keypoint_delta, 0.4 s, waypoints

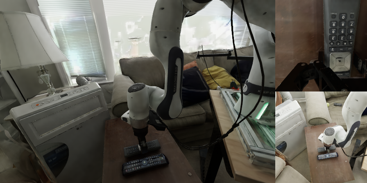R -19 508 391, 0 100 -1, 22 -1 -98, 52. Camera 529, -4 42 90, 100 8 0

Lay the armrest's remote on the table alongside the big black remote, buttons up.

R494503499508500462490502541
